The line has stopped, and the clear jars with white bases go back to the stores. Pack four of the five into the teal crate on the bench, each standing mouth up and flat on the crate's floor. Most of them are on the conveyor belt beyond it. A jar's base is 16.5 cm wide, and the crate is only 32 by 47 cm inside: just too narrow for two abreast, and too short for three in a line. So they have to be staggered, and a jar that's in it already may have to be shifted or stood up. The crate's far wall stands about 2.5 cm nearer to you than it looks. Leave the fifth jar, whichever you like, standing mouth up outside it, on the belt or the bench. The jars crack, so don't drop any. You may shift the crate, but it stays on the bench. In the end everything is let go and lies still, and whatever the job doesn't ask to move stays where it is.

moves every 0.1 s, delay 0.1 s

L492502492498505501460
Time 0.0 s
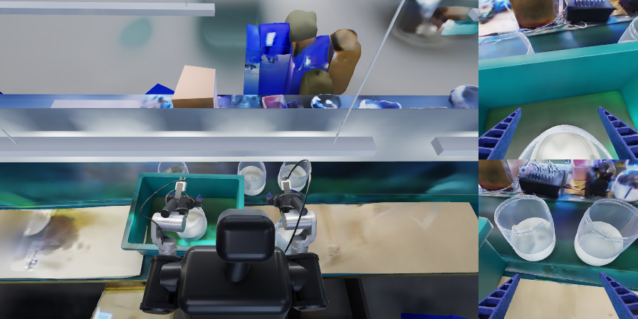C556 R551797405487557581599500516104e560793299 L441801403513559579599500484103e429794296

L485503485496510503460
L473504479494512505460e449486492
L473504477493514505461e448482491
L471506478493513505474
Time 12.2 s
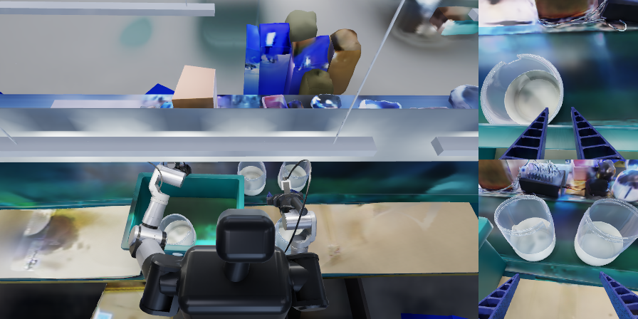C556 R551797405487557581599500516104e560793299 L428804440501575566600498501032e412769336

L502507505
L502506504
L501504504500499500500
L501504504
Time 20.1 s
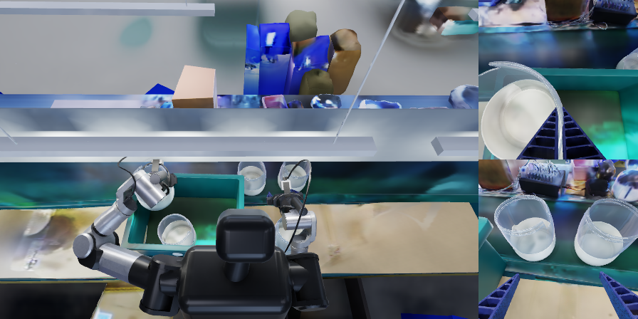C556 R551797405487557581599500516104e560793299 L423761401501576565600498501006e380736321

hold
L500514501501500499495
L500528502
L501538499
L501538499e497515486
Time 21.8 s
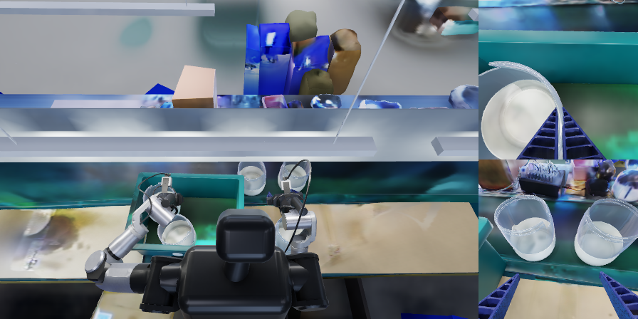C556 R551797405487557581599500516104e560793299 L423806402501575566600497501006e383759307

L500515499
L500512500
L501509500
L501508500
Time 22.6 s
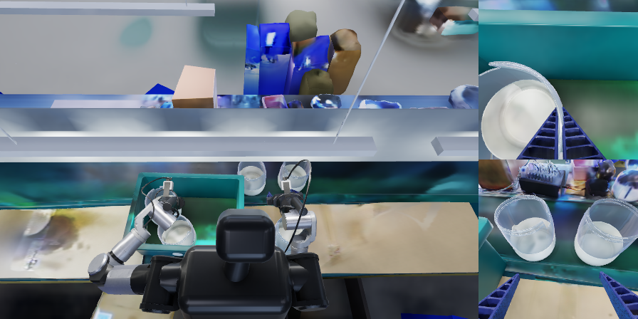C556 R551797405487557581599500516104e560793299 L423814402501575566600497501006e385763305

L500505500
L501503500
L501501500
hold
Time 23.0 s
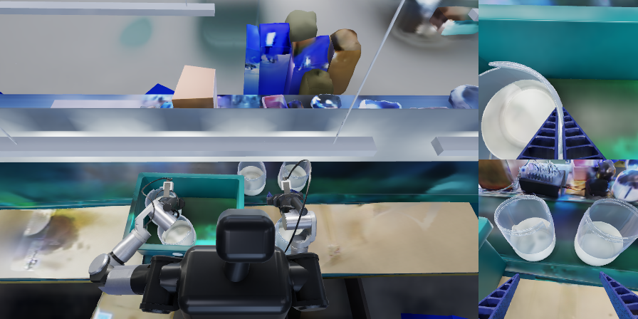C556 R551797405487557581599500516104e560793299 L423815402501575566600497501006e385763304

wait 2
R500500500500500500460 L500500500501500500527
R500500500500500500460 L500500500501500500527
R500500500500500500460 L501501498500500499520
R500500500500500500460 L501501499
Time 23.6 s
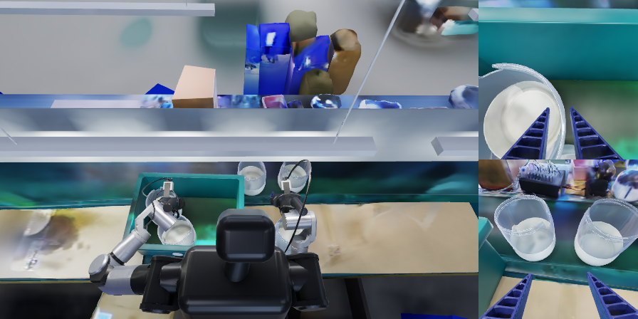C556 R551797405487557581599500516065e560793299 L423815402501575567600498501031e385763304

R500500500500500500472
R500500500500500500488
hold
hold
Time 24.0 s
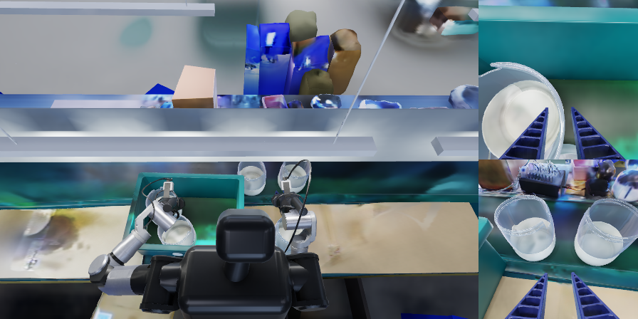C556 R551797405487557581599500516032e562793299 L423815402502575567600497501032e385763303

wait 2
R508503490498497499500 L499489490
R516506481496493499500 L499478480
R517505485497496498500e536493488 L499481484
R515504486497497498500e539490487 L495480487
R513506482496493498500 L490475484501500501500
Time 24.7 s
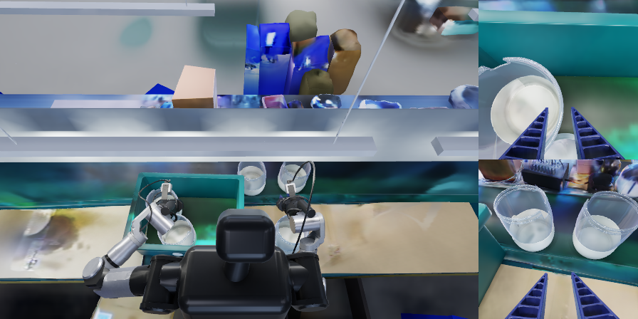C556 R556799398481561577597499524032e571791295 L422808395502575566600496501032e381758299

R516505484496495499500 L489475486
R517505484496495499500 L484478492502501501500
R516506483496494498500 L475477498503500501500
R518506484497496498500 L474478500503500501500e494486483
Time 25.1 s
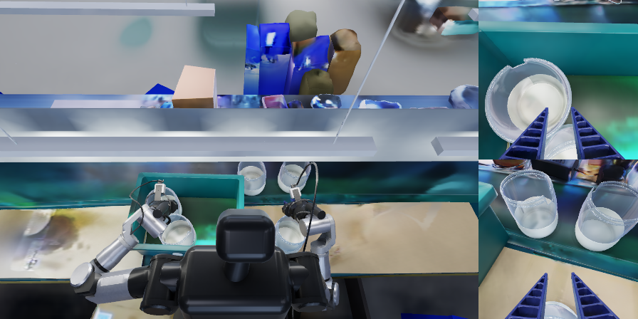C556 R561801392476565572595499532032e580788291 L417799392502573568600497500032e377751294

R517506482496495498500 L474479500503500501500
R520507478495493498500 L471479501503500501500
R516506484496495499500 L477486500
R518507483496496499500 L477487500502499501500
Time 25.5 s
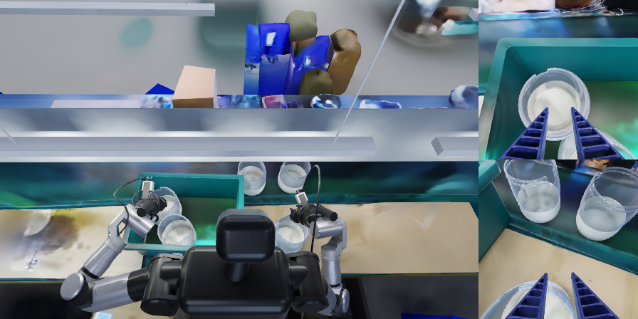C556 R567803385471569566591499541032e586784286 L407791392502570571600498500032e376746286

R519507478495493498500e519485484 L474486500503500501500
R516505485496496498500e516488488 L481490501
R514505488497496498500 L482498500502499500500
R512505485497495499500 L481501500
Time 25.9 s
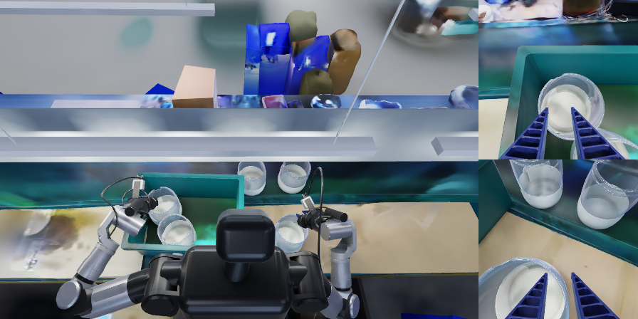C556 R573805379468573560588499548032e592780282 L399786392501568574600499499032e376744281

R516506484497496499500 L478502500501499500500
R509503491498498499500 L487500500e503506494
R508503492498498499500 L495501499e502506497
R507503492498497500500e510490493
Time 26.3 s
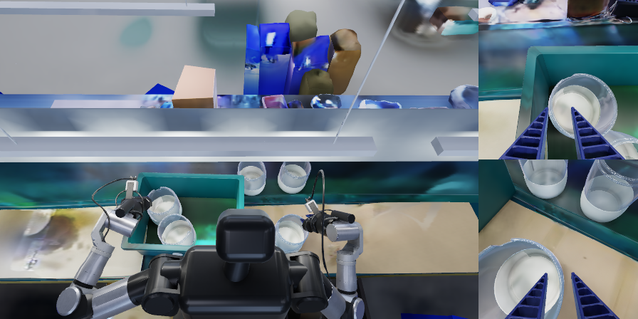C556 R577807374466576556585500553032e594778279 L393787392501566575600499500032e377746278

R508503491498498500500e510489493
R507503493498498499500
R505502494
R505501495499499499500
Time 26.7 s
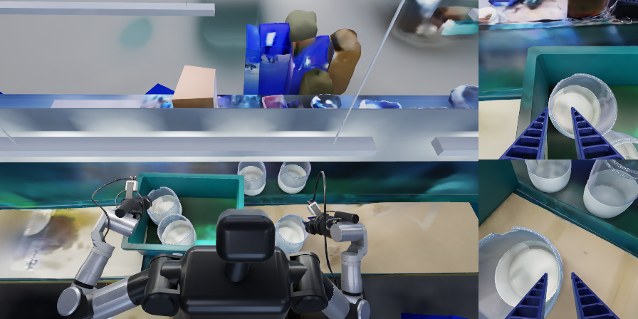C556 R580807371464577553583501556032e597775277 L392787392501566575600499500032e377746278

R505502495499498500500
R505502495
R505502495499499500500
R502501497e505494498
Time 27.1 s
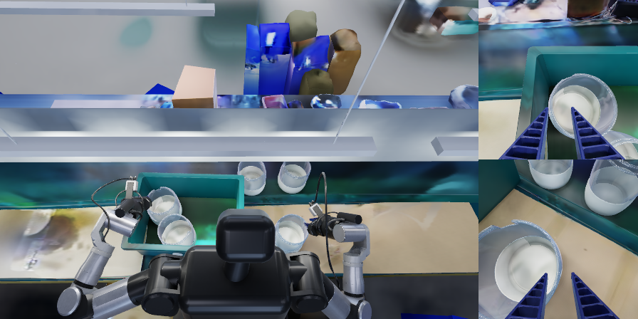C556 R581808369463577551582501558032e598774276 L392787392501566575600499500032e377746278

Re505495499
hold
hold
hold
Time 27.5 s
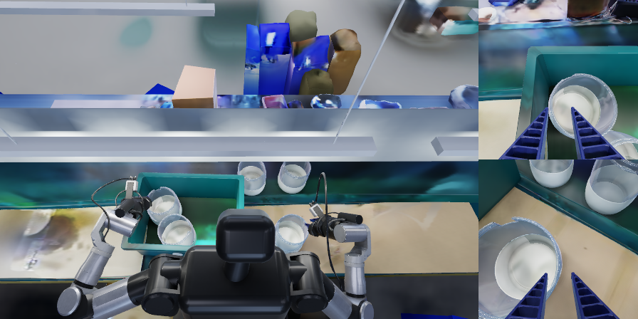C556 R582808369463578551581501558032e598773275 L392787392501566575600499500032e377746278

R496505502502500499500
R493509504504500498500
R491512506503500499500
R492513508
R493512509
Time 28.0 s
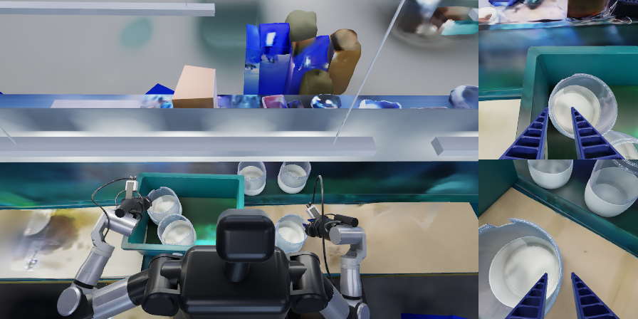C556 R580812371465577554582498557032e596775274 L392787392501566575600499500032e377746278

R495508507
R497506506
R498505505
R497505504
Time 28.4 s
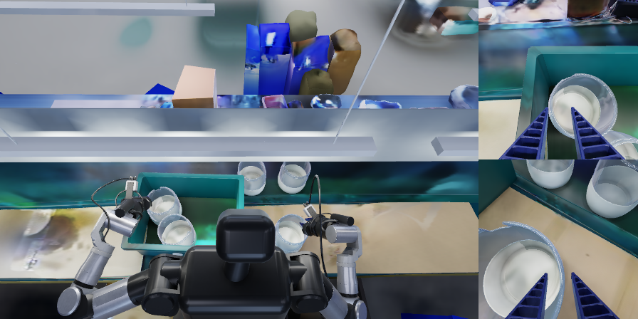C556 R578815373464577554582498557032e594777275 L392787392501566575600499500032e377746278

R497504504
R498504504
R498504504
R498504504
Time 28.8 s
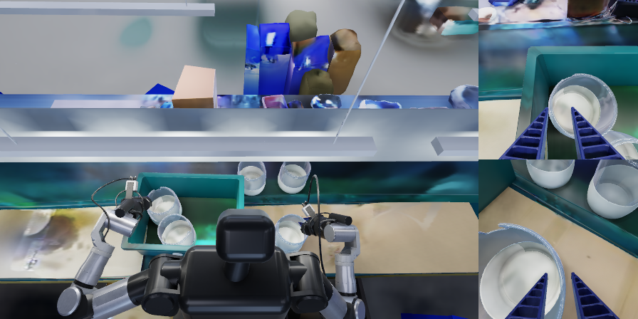C556 R577817374464576554582498557032e594777276 L392787392501566575600499500032e377746278

R498502503
hold
hold
hold
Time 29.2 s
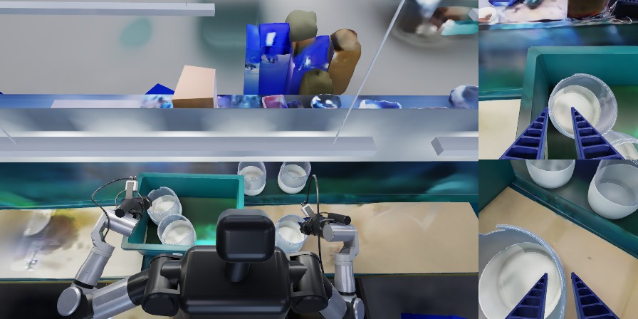C556 R576818375464577554582498558032e593778277 L392787392501566575600499500032e377746278

R500500501500500500468
R500500501500500500468
R501500500500500500481
R500500499500500500494
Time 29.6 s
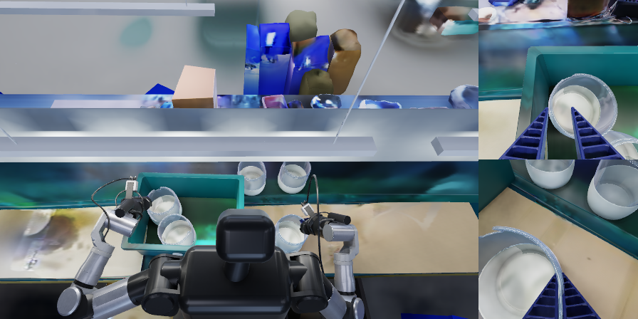C556 R576818375464576554582498558006e593778277 L392787392501566575600499500032e377746278

R500500500500500500494
R500500500500500500494
R497484500500499500494
R494469501
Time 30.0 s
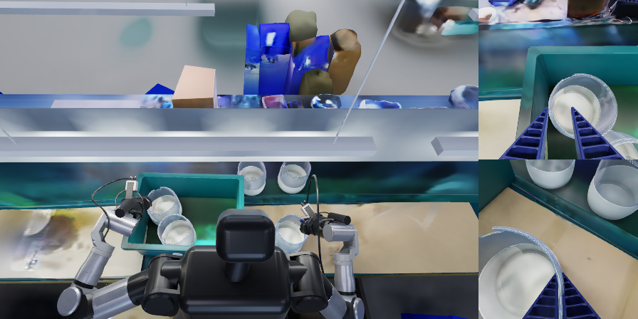C556 R576818375464577553582498558006e594777278 L392787392501566575600499500032e377746278

R482456506502494499494
R470453507502490499494
R464452507502489500494
R464453507501489500494
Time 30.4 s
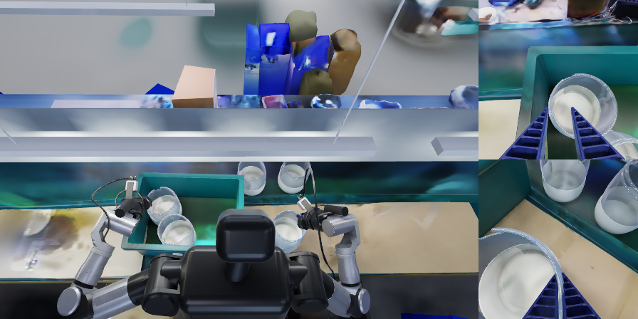C556 R567802376459577550576499565006e600773286 L392787392501566575600499500032e377746278

R464454506501489500494e525471539
R464453507502489499494e526464539
R464455505502489499494
R463454505502489499494
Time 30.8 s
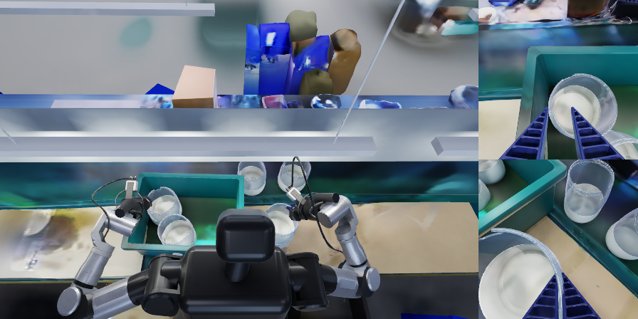C556 R553783377452577543566499575006e608762302 L392787392501566575600499500032e377746278

R463454505501489500494e510457544
R464454505501489500494e508451542
R467465505501491500494
R467475504501492500494
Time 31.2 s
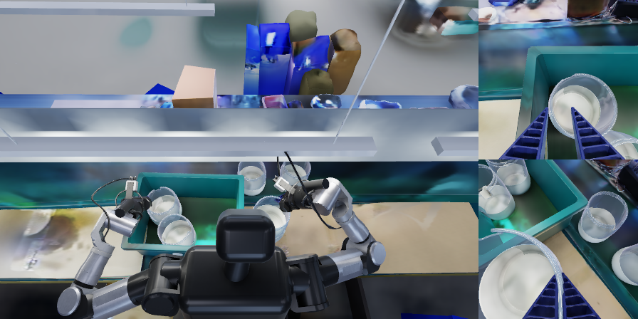C556 R538766378446577536554498584006e611748319 L392787392501566575600499500032e377746278

R479487502501495500494
R479494502501496500494e497485513
R471497502500495500494e493486518
R465497502500494500494
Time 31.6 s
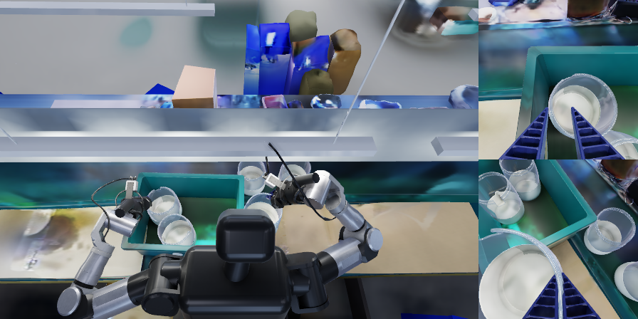C556 R528761379444577532547498588006e608741329 L392787392501566575600499500032e377746278

R465498502501494500494
R465498501501494501494
R464498501501494501494
R464498502500494501494
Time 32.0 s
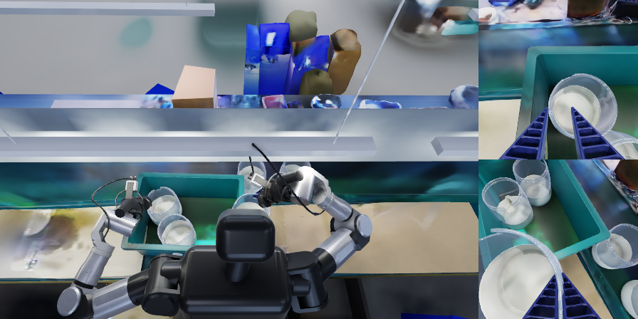C556 R514761379442577527539497592006e600740339 L392787392501566575600499500032e377746278

R464498501500494500494
R465498501500494500494
R465498501501494500494
R466498501501494500494
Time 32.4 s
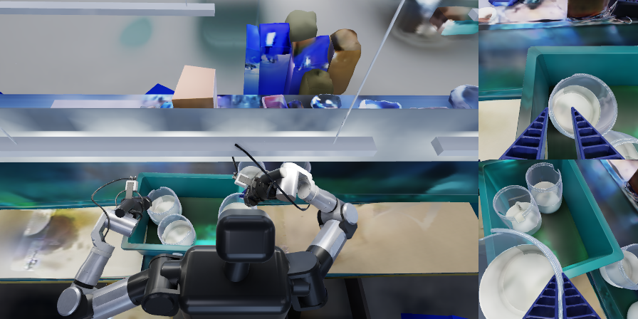C556 R499761379439577522531498595006e590739348 L392787392501566575600499500032e377746278

R465498500500494501494
R467498501500494501494
R472498501500495500494
R478498501501497500494e485493508
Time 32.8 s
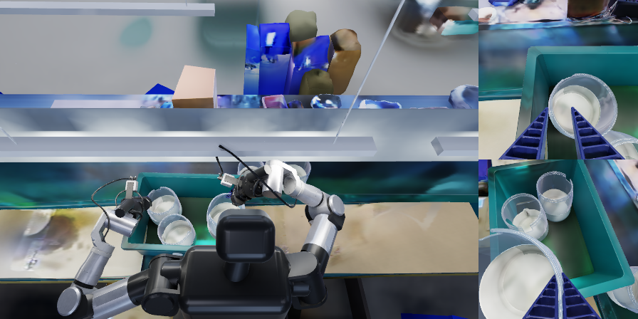C556 R486761379438577516523498597006e580739354 L392787392501566575600499500032e377746278

R488498501e494494504
R490498501500498501494
R488499501
R487498500500498501494
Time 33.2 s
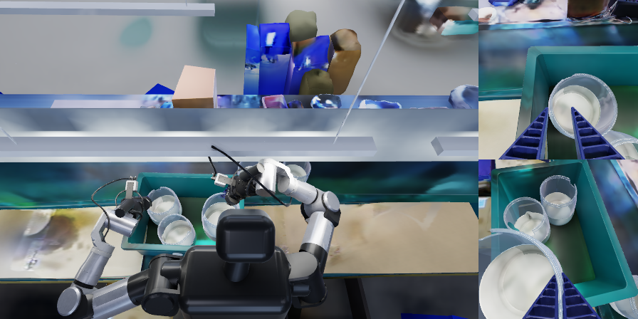C556 R481761379437577515520498598006e576737356 L392787392501566575600499500032e377746278

R490498501
R492498501
R493498501501499500494
R493498500
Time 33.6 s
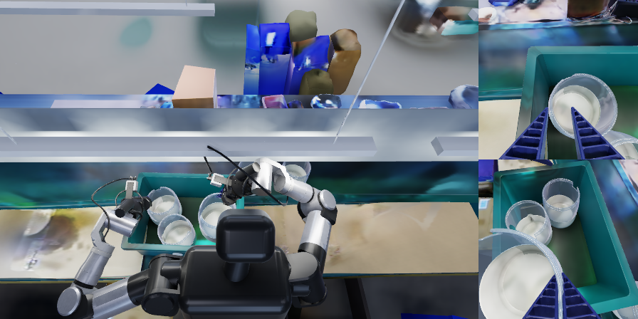C556 R478761379437577514518498598006e573737357 L392787392501566575600499500032e377746278

R493498500500498501494
R493498500
R495498501
R497498501
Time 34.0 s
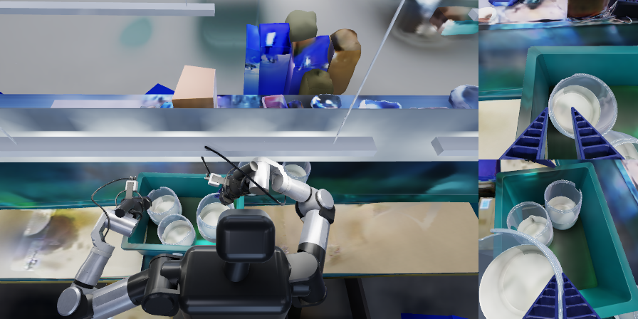C556 R475761378437576512517498599006e571737358 L392787392501566575600499500032e377746278

R499498501
R499498500
R499498500
R499498500
R499498500
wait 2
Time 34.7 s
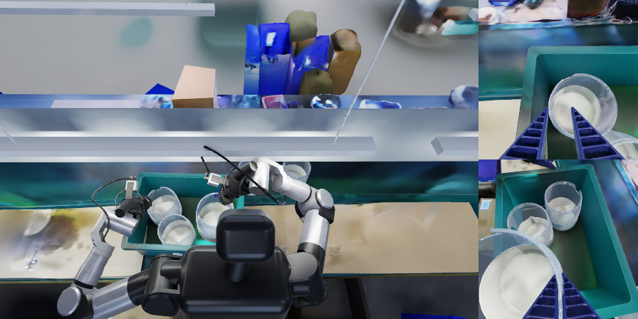C556 R475761379436576512517498599006e571737358 L392787392501566575600499500032e377746278

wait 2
R498512502499500499494
R495525503498500498494
R497535501
R500535499
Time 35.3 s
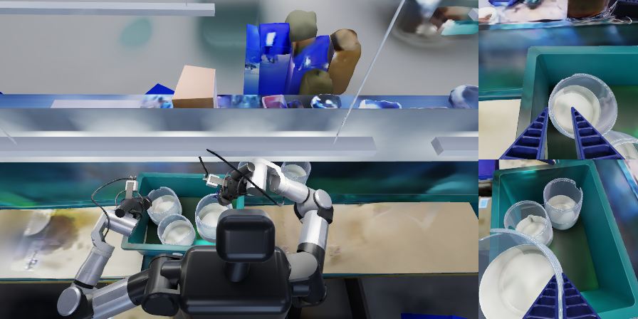C556 R474767380437577512517498599006e570739357 L392787392501566575600499500032e377746278

R501535498
R501535498
R501534498
R501534498
